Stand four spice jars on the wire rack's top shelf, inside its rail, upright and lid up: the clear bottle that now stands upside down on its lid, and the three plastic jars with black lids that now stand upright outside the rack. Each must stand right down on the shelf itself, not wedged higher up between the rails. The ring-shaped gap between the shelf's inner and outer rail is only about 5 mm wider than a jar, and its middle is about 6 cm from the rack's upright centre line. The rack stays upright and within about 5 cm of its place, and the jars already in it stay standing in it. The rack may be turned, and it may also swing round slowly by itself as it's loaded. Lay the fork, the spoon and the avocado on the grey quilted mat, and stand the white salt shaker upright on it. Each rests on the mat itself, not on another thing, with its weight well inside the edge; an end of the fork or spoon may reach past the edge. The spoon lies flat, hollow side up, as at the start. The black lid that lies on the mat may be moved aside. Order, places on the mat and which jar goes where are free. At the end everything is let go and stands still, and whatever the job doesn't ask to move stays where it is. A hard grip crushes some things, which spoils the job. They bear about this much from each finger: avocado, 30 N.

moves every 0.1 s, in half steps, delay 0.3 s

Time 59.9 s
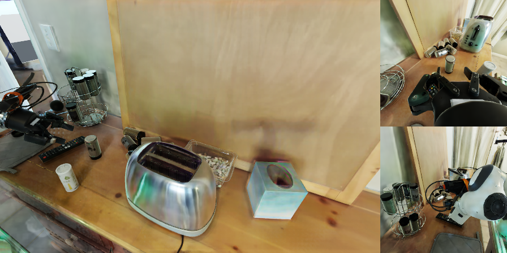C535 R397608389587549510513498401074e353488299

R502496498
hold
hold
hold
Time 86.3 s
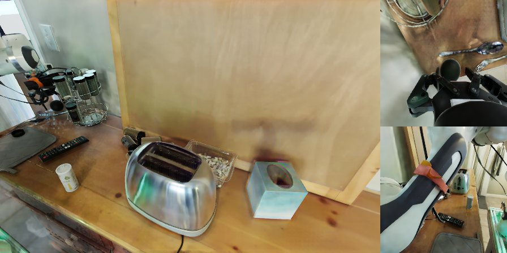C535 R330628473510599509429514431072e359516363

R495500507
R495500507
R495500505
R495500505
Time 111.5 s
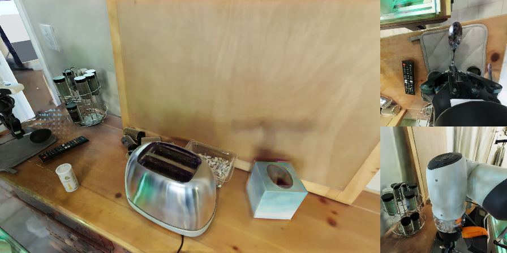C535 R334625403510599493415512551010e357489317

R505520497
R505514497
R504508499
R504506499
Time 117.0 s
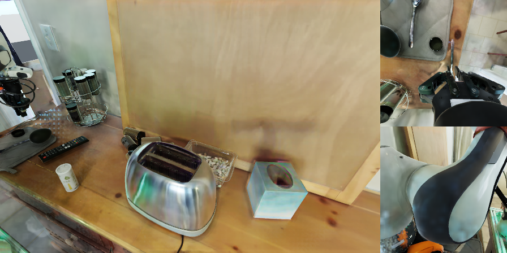C535 R313620439492600500404493527019e358499342

R488510512505498497500
R488510510
R490508508
R495504505
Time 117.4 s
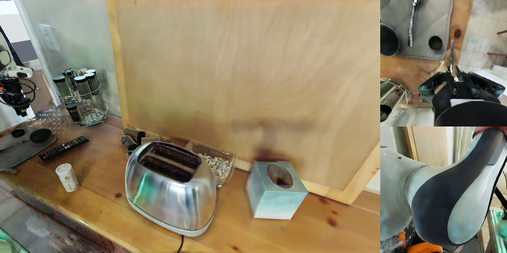C535 R313620440493600500403493525019e358499343

hold
hold
hold
hold
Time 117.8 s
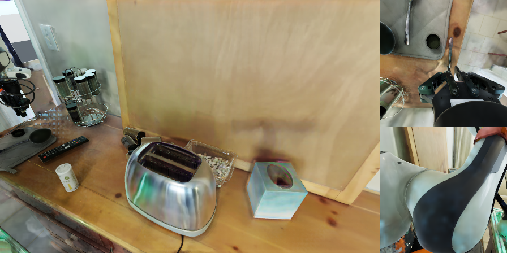C535 R311622441493600501403493525019e358500344

hold
hold
hold
hold
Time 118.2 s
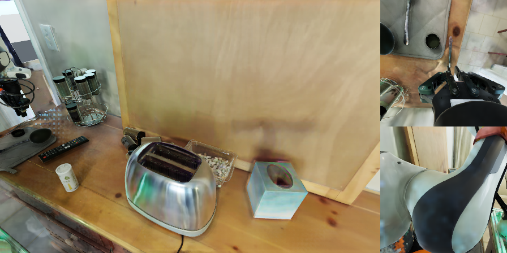C535 R311621441493600502404493526019e358500344

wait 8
R502508498
R500518498
R500528498
R500536498
R498544498
R498544500
R498538502
R498534502
R498530502
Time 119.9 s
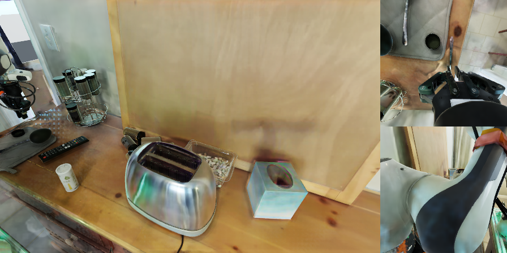C535 R311625441494600502403493525019e358501345

R498530502
R500526502
R498528502
R498528502
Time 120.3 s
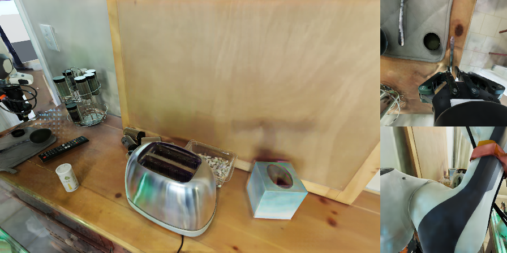C535 R311628441493600501403493525019e358502347

R500526502
R500522502
R500518502
R500514502
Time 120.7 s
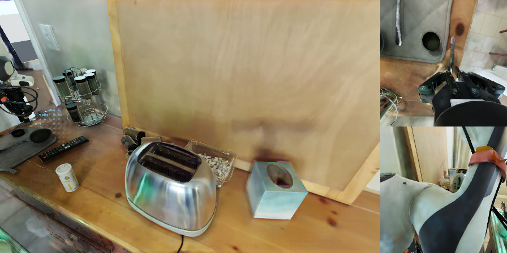C535 R311630441493600501404493525019e358503348

R500512502
R500512500
R500508500
R500504500500502500480
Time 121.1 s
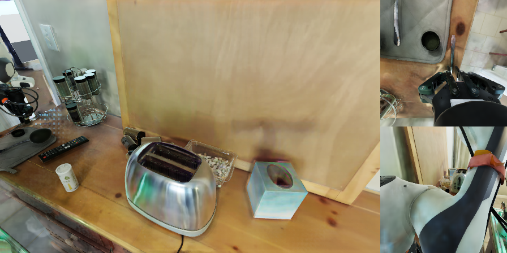C535 R311631441493600501404493525019e358503348

R500502500500502500480
R500502498500502500483
R500502498500500500492
R500502498500500500493
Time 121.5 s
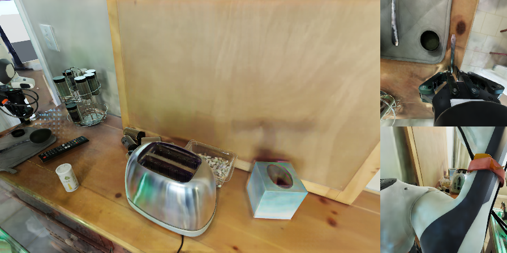C535 R311632441494600502404493526007e357503349

R500502498500500500493
R500502498500500500493
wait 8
R500480498
R500458498
R505442485500502500493
R509428471500506500493
R519430440498512500493
R528438413496518501493
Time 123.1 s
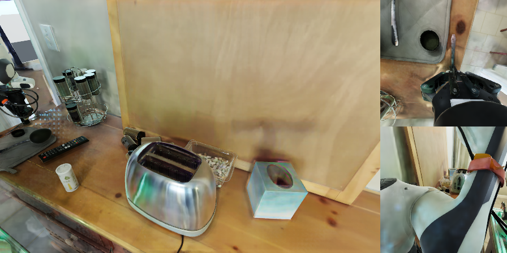C535 R311631442494600503404493526006e357502347

R529450406496518501493
R535454396496520501493
R537456395498522502493
R537458393500524502493
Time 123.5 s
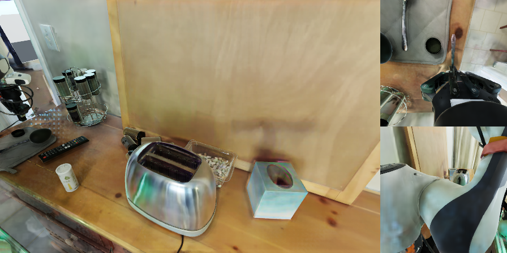C535 R314624434495600503406494533006e357497338

R529462418500518502493
R529464418502518502493
R529464416502520502493
R533466406501522504493
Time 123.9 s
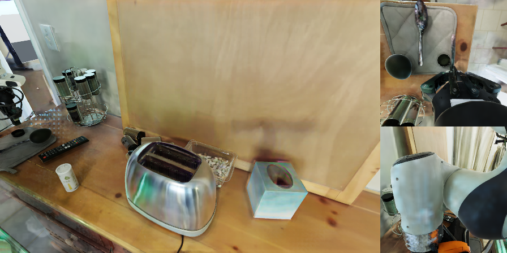C535 R318622422495600502409495541006e357493328

R525468425502518502493
R521490437504514503493
R515510452504512503493
R511526459502510502493
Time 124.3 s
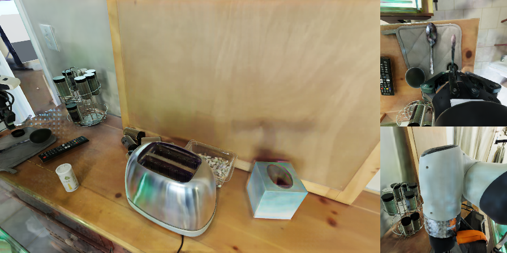C535 R322619411495600502413495549006e357490317

R507520471500508502493
R501518484500506502493
R495514493
R492516499
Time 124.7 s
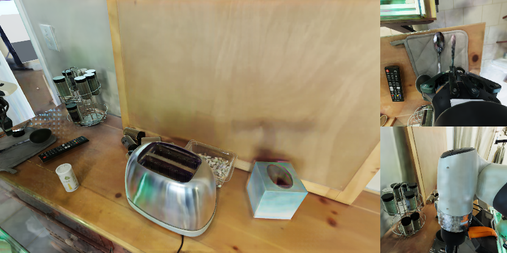C535 R325623404496600503415495553006e357489311

R492516501
R493516503
R493516503
R495516505
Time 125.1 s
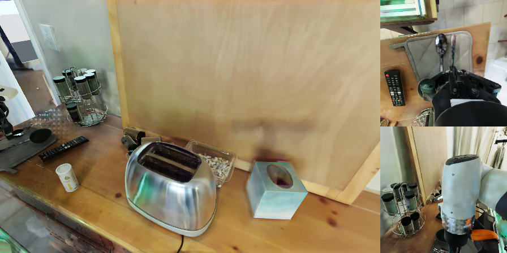C535 R325626403496600504416495554006e356489312

R495516505
R495510505
R497504506
R497498506
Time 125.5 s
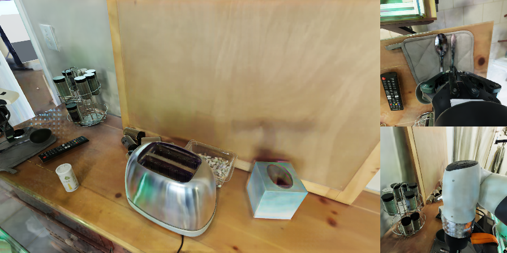C535 R325629403495600504416494554006e356489314

R497496506
R497494506
R497494506
R499494506
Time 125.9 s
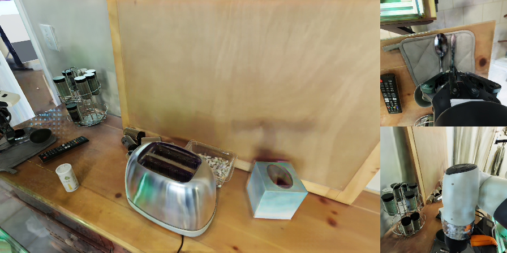C535 R325630403495600503416494554006e356489316

R499494506
R499494506
R499496504
R500496502
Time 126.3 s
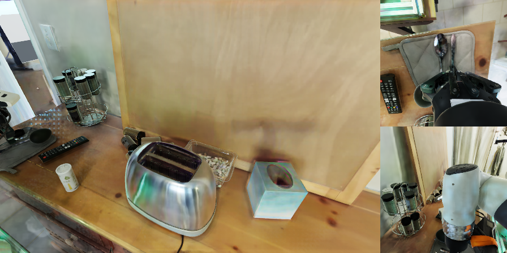C535 R325630403495600504416494554006e356489316

hold
hold
hold
hold
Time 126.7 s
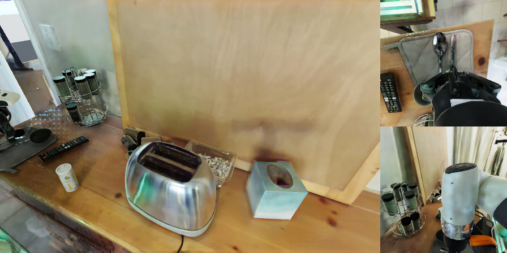C535 R324629404495600504416493554006e356489316

R501500496500500500514
R501500496500500500508
R501500496500500500508
hold
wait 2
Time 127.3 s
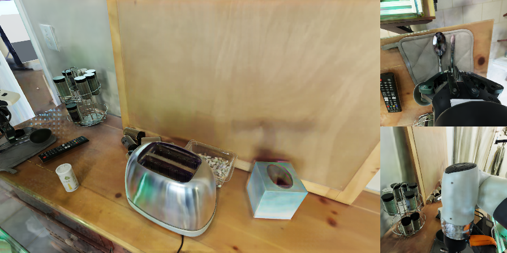C535 R324629404495600504416493554014e356489315

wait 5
R500468498
R500434498
R529410483497502504540
R558396470495502505540
R580414459493502507540
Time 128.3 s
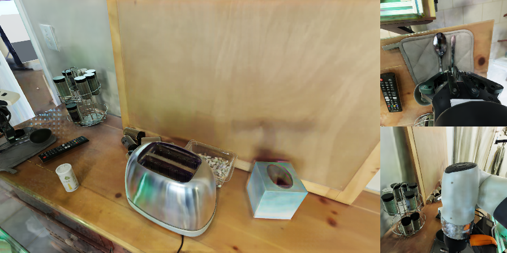C535 R325626403496600503417495555015e356489310

R589438455495502507540
R590462451495502507534
R568480461495500507525
R566484461495500507517
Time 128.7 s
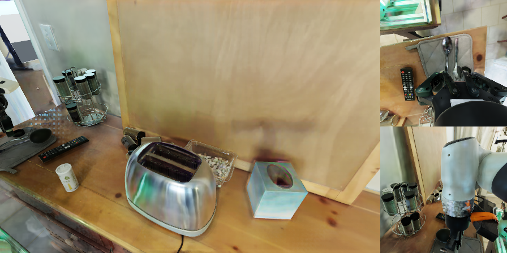C535 R335613398494600499418496557048e357488298

R568482461495502507507
R576478459495502507500
R562480468497502508500
R565480467497502508500
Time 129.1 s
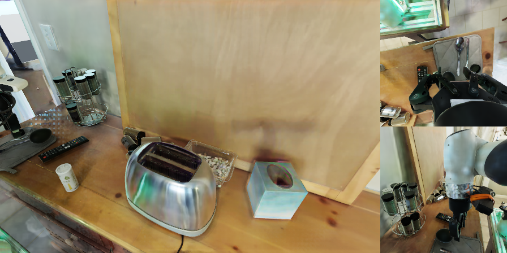C535 R344611392493600495419497558069e358489290

R570482462495500505500
R581482457495500505500
R571486468
R577486467495500503500
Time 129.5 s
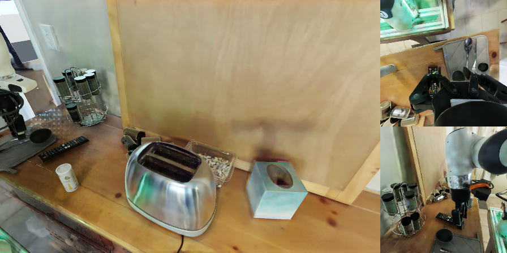C535 R355608385489599492420496560069e358490283

R582488462493500503500
R591488457493500503500
R577492467
R577494465496500501500
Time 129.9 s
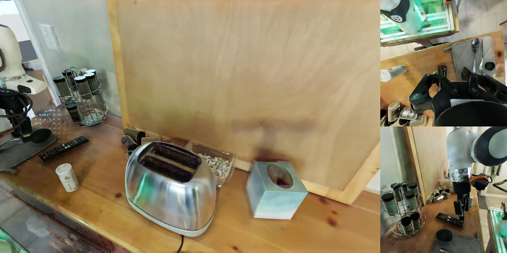C535 R363606380486598489421496562069e358491280

R580494461494500501500
R591494457493500503500
R575496467
R579498467493500503500e494498511
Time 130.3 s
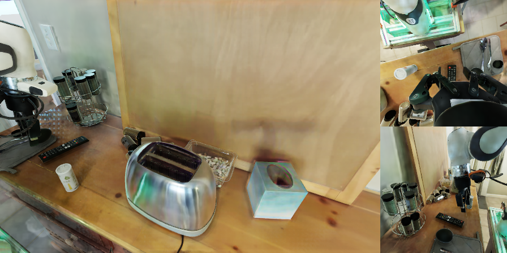C535 R375605374484598485423497563069e358491277

R582498464493500503500e495496515
R592498460491500503500
R579498469494500501500
R583496470493500503500
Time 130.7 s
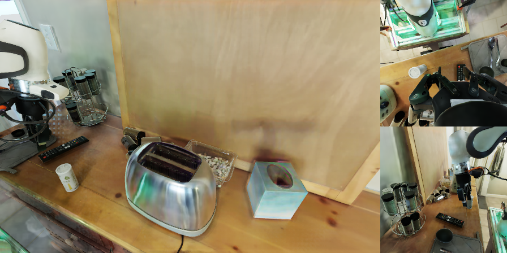C535 R384605368482597483424497564069e357492277

R584496470491498503500
R586496471491498503500
R584498474491500503500
R564500485491498503500
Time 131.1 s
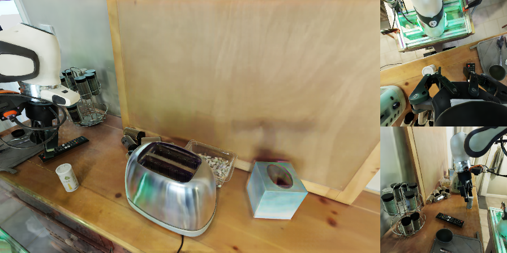C535 R395605361480596480425498566069e356492278

R557500490493498503500
R552500491494498501500
R552500491494498501500
R550498491494498501500
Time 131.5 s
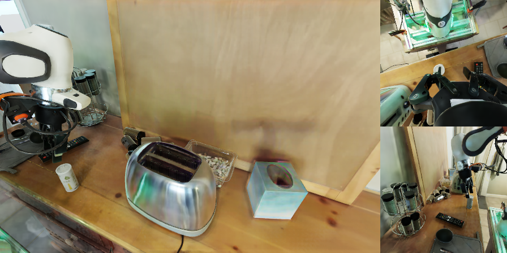C535 R401604358479595479426498567069e357491279

R548498492494498501500
R546500494494498501500
R546500494494496501500
R544500494496496501500
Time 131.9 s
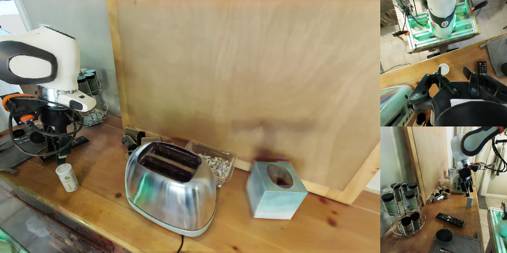C535 R405604356478595477426499567069e358490281

R541500495
R537500498
R533500500
R528500501
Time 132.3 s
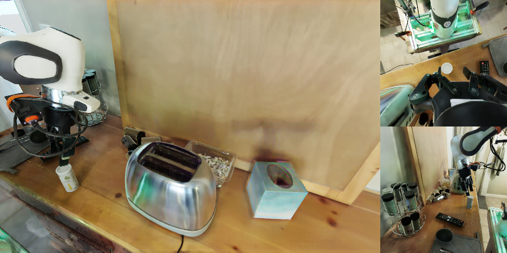C535 R407604354477594476426499567069e358490282

R528500501
R528500501
R524500502
R516502503
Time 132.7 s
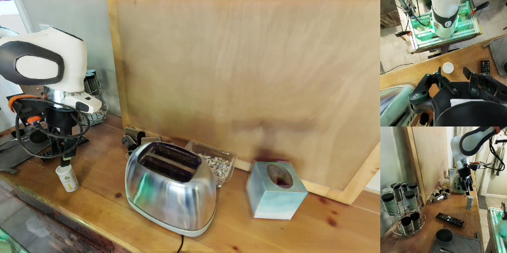C535 R408604354477594476426499567069e359490283

R508502501
hold
hold
hold
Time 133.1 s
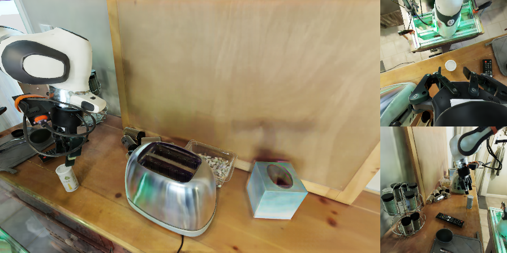C535 R411605354477594475425500566069e361489285

R496498499
R496498499
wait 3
R494514497
R491530494
R487546492
R487558492
R489566494
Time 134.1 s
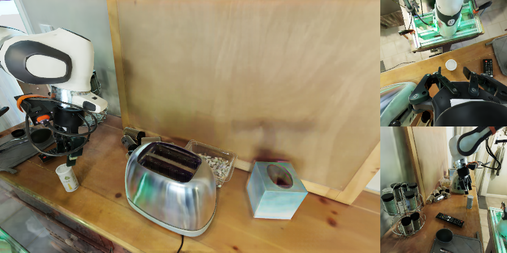C535 R411605354477594474425500566069e361489286

R491568494
R492562497
R494554497
R498540500
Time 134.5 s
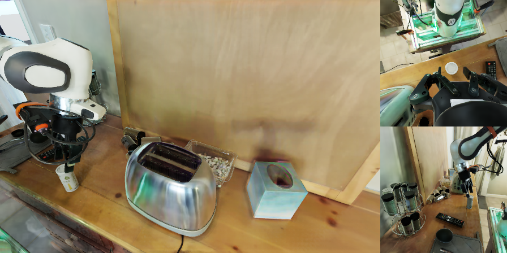C535 R409612352477594474425500566069e362489287

R502528502
R503522505
R503518505
R503518505502502498460
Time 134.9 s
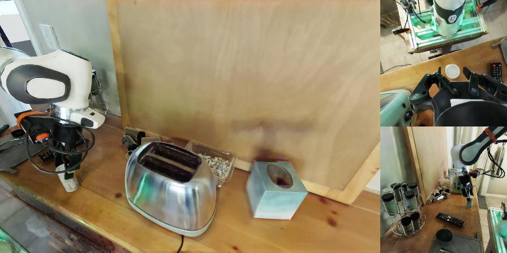C535 R408616352477594473425500566069e362489288

R503518505502502498460
R502516502500502498460
R500512500500502498460
R500506500500502500460
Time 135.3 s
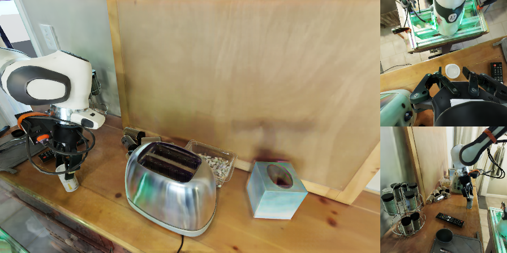C535 R408617352477594474425500566052e363489289

R500502500500502500460
R500502500500502500460
R500502500500502500460
hold
